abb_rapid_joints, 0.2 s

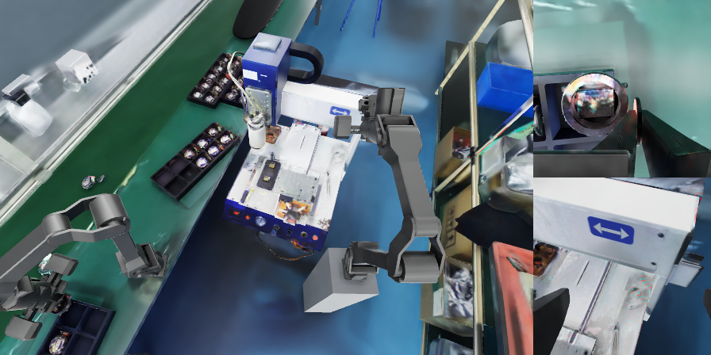R joints 1 71 74 -44 1 1, 354 -309 283, 76 0 -65, -1 -100 0, 86. L joints 124 77 55 -66 11 50, -95 509 106, 14 14 -98, 96 -28 10, 1. Camera -184 -42 875, 51 1 -86, 2 -100 0
T_ROB_R: MoveAbsJ [0.6,70.5,73.7,-43.7,0.7,0.7], vmax, fine, tool0;
T_ROB_R: g_MoveTo 85.8;
T_ROB_L: MoveAbsJ [124.3,76.7,55.3,-66.2,11.2,49.7], vmax, fine, tool0;
T_ROB_L: g_MoveTo 1.3;

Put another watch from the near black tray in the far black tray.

T_ROB_L: MoveAbsJ [141.9,81.2,58.1,-67.7,11.4,65.5], vmax, fine, tool0;
T_ROB_L: g_MoveTo 0.0;
